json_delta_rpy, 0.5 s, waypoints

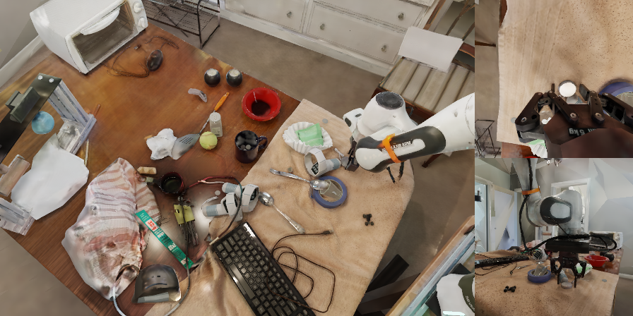R 506 -97 17, 0 0 -100, -51 86 0, 62. Camera 359 546 1046, 35 -30 -89, -65 -76 0

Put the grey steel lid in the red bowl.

{"arm": {"position": {"x": 0.7, "y": 2.6, "z": -1.1}, "rotation": {"roll": 0.4, "pitch": -0.1, "yaw": 0.1}}}
